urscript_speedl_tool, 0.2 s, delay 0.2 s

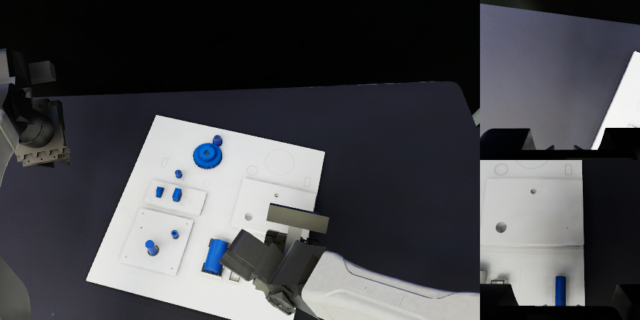R 79 782 199, 13 86 50, 97 -2 -23, 35. L -321 684 382, -8 91 41, 98 0 20, 24. Camera 820, 0 87 49, 100 0 0

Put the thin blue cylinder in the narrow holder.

speedl(in_tool([-0.001, 0.003, 0.003, 0.03, -0.01, 0.00]), a=5) # right
rq_move(136) # right
speedl(in_tool([0.000, 0.000, 0.000, 0.00, 0.00, 0.00]), a=5) # left
rq_move(173) # left
